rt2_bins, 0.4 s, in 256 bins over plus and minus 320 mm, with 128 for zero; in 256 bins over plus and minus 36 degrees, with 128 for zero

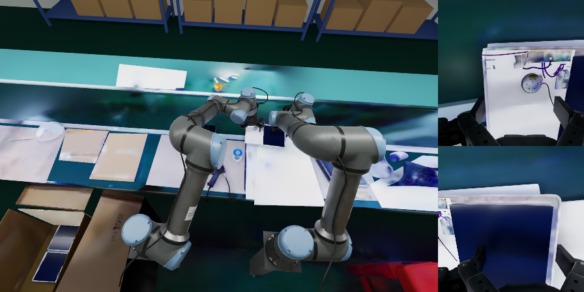R 657 -343 37, 1 22 -98, -6 -97 -22, 88. L 668 -180 38, -2 -22 -98, -5 -97 22, 87. Camera -186 -10 1079, 57 2 -82, 7 -100 2

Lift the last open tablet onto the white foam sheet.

0 121 122 128 128 127 126 0 122 122 128 127 128 127 0
